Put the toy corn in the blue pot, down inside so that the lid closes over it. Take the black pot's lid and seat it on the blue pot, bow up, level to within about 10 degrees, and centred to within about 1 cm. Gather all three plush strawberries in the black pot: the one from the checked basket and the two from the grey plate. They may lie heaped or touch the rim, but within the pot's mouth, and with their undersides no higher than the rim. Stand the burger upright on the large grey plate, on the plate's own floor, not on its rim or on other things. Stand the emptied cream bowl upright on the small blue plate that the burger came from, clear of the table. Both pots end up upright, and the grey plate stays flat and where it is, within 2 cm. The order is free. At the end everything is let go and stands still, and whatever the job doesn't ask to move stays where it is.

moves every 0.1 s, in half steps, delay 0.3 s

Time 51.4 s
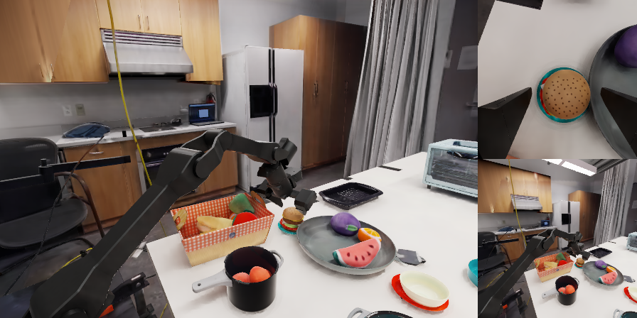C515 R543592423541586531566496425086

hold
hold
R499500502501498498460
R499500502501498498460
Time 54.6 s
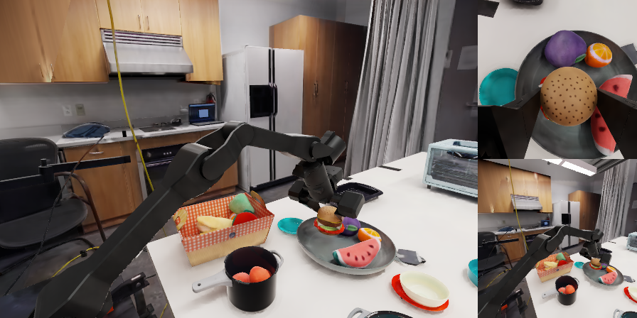C515 R562583397541586531566496425058

hold
R502522501
R504542502
R504548502
R501546503
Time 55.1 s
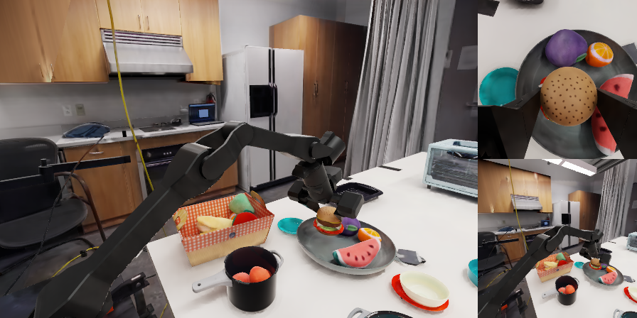C515 R562583398541586531566496425058

R501532503
R500524500
R500512500
R501506498
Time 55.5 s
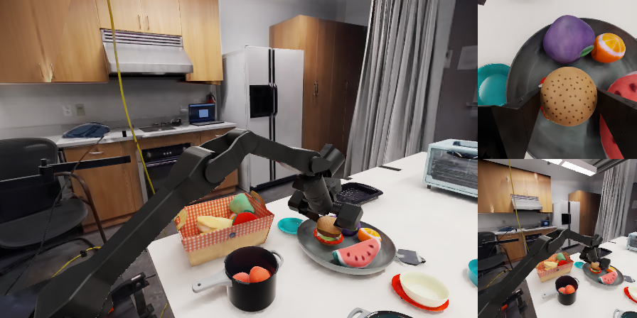C515 R562591398541586532566496425058

hold
hold
hold
hold
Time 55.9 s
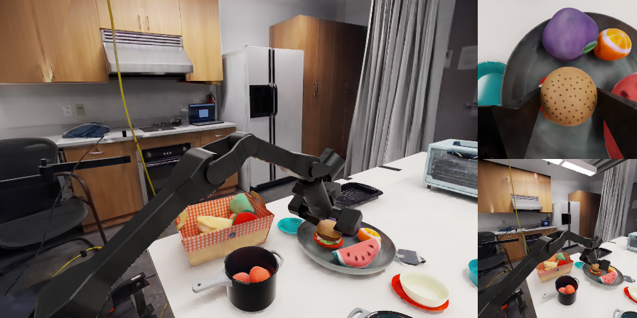C515 R562594398541586531566496425058

hold
R500496500
hold
R499502497500500500528
R500498500501500498528
R500500500500500500527
R500500500500500500507
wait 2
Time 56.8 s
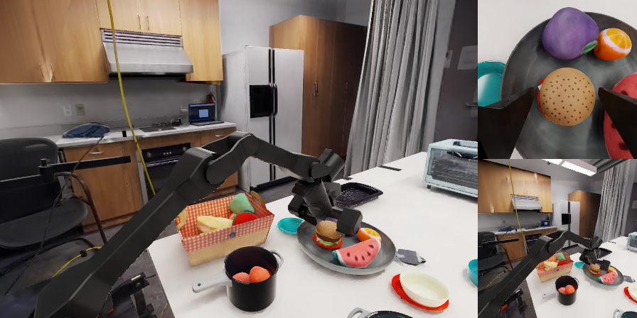C515 R562594398541585532566496425084

hold
hold
hold
hold
